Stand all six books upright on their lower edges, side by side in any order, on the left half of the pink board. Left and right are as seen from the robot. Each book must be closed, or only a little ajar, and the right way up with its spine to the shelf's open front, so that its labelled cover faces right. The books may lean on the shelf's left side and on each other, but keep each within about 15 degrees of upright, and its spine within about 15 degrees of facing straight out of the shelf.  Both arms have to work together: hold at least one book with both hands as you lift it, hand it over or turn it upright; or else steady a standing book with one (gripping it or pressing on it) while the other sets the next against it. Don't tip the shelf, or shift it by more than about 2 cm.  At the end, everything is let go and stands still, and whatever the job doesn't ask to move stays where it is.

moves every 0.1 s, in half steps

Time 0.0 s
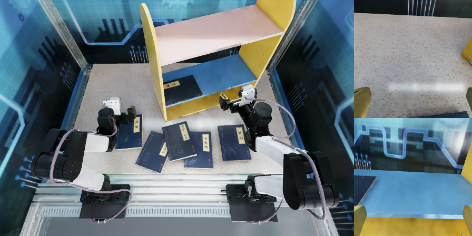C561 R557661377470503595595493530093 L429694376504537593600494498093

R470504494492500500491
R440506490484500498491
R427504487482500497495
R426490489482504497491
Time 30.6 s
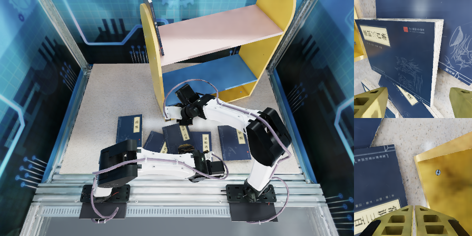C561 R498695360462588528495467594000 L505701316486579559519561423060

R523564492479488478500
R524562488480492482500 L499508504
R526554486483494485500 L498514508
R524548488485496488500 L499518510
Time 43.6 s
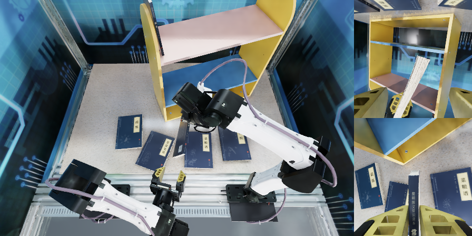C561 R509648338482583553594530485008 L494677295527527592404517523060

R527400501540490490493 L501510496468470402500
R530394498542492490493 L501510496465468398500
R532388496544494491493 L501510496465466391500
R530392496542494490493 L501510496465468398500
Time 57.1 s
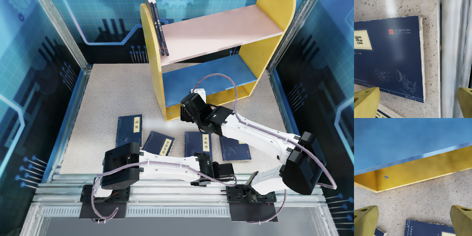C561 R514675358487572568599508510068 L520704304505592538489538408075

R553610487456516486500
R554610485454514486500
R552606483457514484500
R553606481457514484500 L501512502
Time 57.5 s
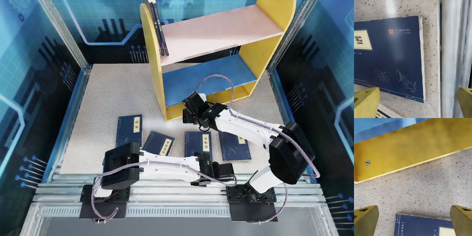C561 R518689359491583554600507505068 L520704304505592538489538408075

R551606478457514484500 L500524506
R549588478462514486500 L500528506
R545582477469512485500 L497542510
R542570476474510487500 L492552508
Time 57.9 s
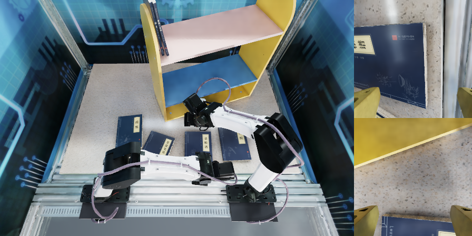C561 R520702359494591542600506502068 L522705305507592538490539408075

R541562478476510488500 L488554507500500506500
R538556483482510489500 L486552507500500506500
R532548488488510491500 L488546505
R530542489492510490500 L488544507
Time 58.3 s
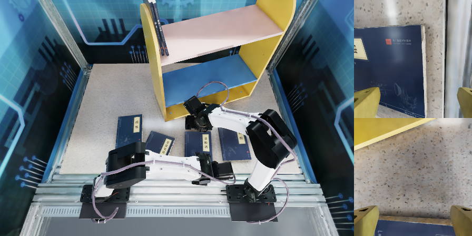C561 R521709357496593536600504501068 L522710306507592538490539408075

R529534491494508490500 L486538505
R529530493494508490500 L484536504500500506500
R527528493494508490500 L482534504500500506500
R529530493494508490500 L482534504500500508500
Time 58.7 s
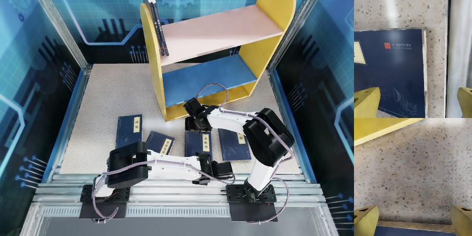C561 R521711358496593536600505501068 L523711307508592539490539409075

R530532489494508490500 L482536504500500508500
R530534489494508490500 L482536504500500508500
R529528491494508490500 L483532502500500506500
R529522491494508490500 L481528501500500506500
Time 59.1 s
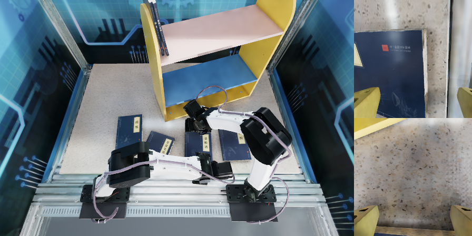C561 R521714358495593536600505501068 L523713308507592539490539409075

R529516491494508490500 L481526501500500508500
R532514490494508490500 L482524499498500508500
R532514490492508490500 L482524499498500508500
R532514488492508490500 L482524499498500508500
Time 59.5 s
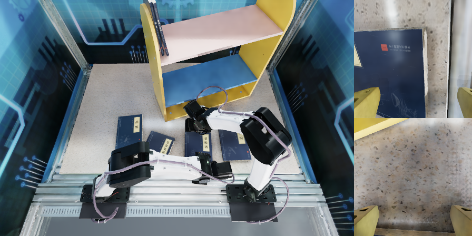C561 R522714358495593537600505500068 L522714308507592539490539409075

R530512489492508490500 L482522499498500506500
R526512488494506490500 L488516499
R522510487494504490500 L494506498
R517506490496504491500
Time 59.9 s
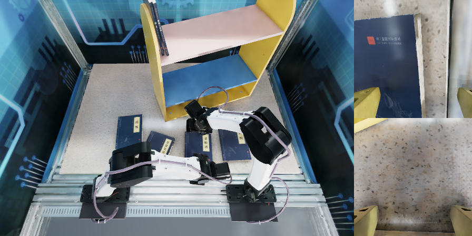C561 R523716357497594535600503498068 L520716308504592538489539408075

R512502495498502493500
R509502496
R505502497
hold
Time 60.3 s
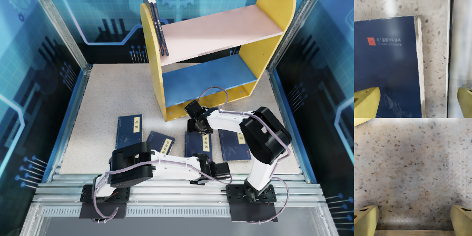C561 R525716357500594535600501497068 L520716308505592538489539408075

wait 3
R500498485498500499500
R499496471496502501500
R502498461487504501500
R507498452481506501500
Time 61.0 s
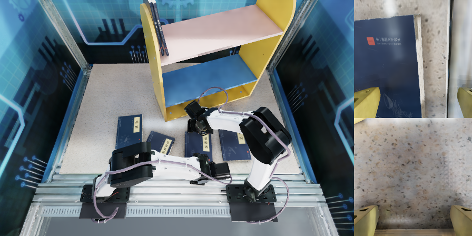C561 R525716356501594534600501495068 L520716308505592538489539408075

R507498444472506503500
R504498437466506503500
R503498433462506504500
R502498432459508506500
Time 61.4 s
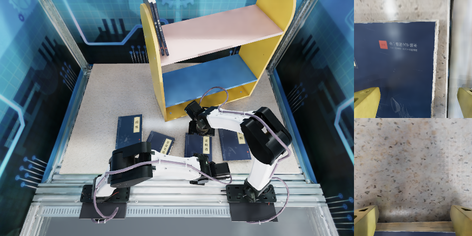C561 R527716351504597525600498490068 L520716308505592538489539408075

R499498435463506507500
R494498438469504508500
R488498443477502508500
R487498441483500508500
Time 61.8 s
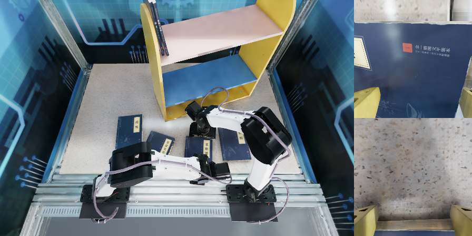C561 R527716347504599516599498487068 L520716308505592538489539408075

R490498444484500506500
R489498447484498506500
R491498456486496507500 L505480503503500497495
R492498459486496507500 L510462509506500491495
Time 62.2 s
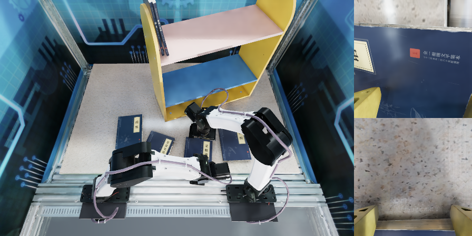C561 R527716345504599515599498486068 L520717307505593537489537408073

R490498458486496507500 L513444512510498486486
R492500459486496507500 L518426517513498481489
R492500461486496507500 L516422525532496482489
R491502464486496507500 L515424535550494484494
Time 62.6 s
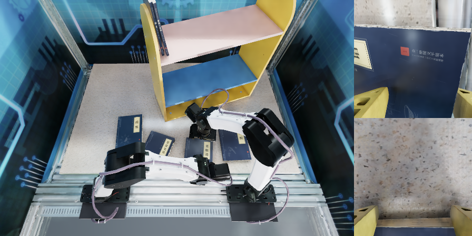C561 R527715344504599515599498486068 L521712305508592537487538408058

R491506473488496505500 L511434544565492488492
R491508479488498505500 L508438554574488487495
R493508480488498505500 L506438553578486486493
R493508481488498505500 L505438553583486485495
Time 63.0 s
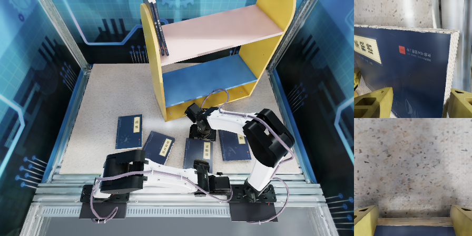C561 R527715343503599514599499486068 L521708304510582556485557419049

R493508481489498503500 L504438547585486483492
R494508482489496503500 L502444540587486484494
R496508484491496502500 L499460527585486485487
R498506493 L495476511579488490490
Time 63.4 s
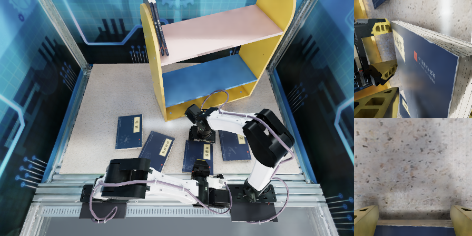C561 R526716340501600509599501487068 L521703307512561578490579440038

R501480511 L494480509562490492463
R504452524 L498474508546494491467
R515426531506502502500 L501468513531494492487
R524404542511504505500 L501488504515496498491
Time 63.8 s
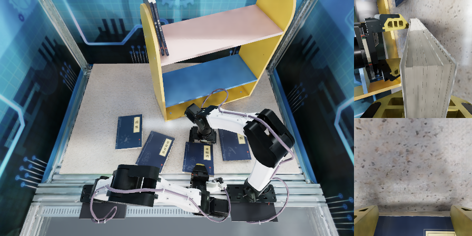C561 R527713337502600501599498487068 L521701307512543590495590458009

R527400546516504508500 L500488506515498500492
R518382550522508512500 L475468500517504505492
R505372543523508514500 L452446493520512510492
R493362533524510517500 L426428489523516514492
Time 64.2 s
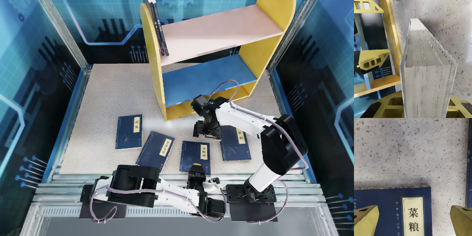C561 R530701337499600500599501484068 L517702307510540591492592461009

R491356527524514519500 L422408481521522514492
R479358517522518520494 L429396479520524511492
R468362512520522520494 L427398480521524514492
R454368509520524520491 L424406484524524519492
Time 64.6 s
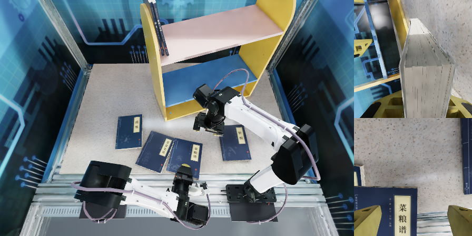C561 R526681335490599503597511479062 L504690303519536591482593468009

R447374506520524520494 L419412485525524521492
R450398516520522520489 L440434492526522536492
R458422524521520516492 L465452501526520544492
R467446532519518513500 L484470506525518548492
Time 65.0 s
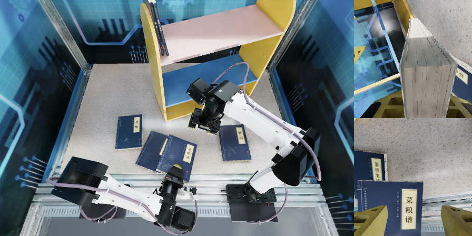C561 R520670331485599504595516474051 L497682301524533591469592475009

R467454539520516511500 L488478505523516545492
R468460543522514512500 L490478506521514539492
R467464547522512512500 L490478506520514534492
R467466547522512510500 L491478504518512532492
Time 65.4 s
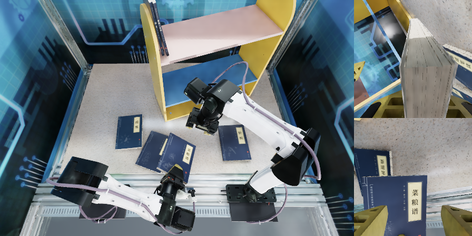C561 R517667330483598504594517470051 L496682301523533592449584483009

R466466549522510510500 L491478504517512529492
R466464549522510512500 L493478504518512527492
R473468549522510510500 L493478504515510523492
R477470548522508510500 L493478504526522559492
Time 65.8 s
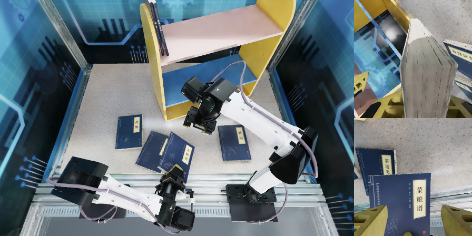C561 R515665330482598505593518468051 L496682301523533592438577488009

R479472548522508510500 L493478504534534596492
R481474549522508510500 L493478504532530583492
R481474549522506510500 L493478504524520556492
R481474549523506508500 L493478504517512529492
